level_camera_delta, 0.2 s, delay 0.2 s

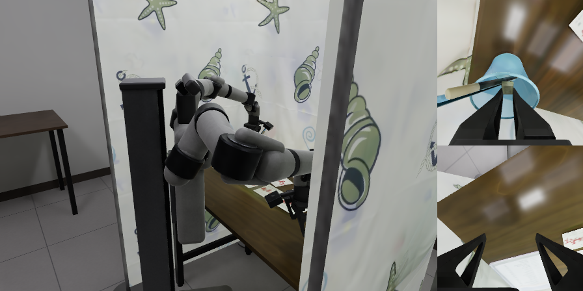R 242 536 782, -1 100 -2, -14 1 99, 89. L 184 541 1584, -2 100 1, -55 0 -83, 17. Base. Camera 616, 0 34 94, 100 0 0

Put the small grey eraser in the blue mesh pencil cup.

R500500500500500500500 L500499502501500499494
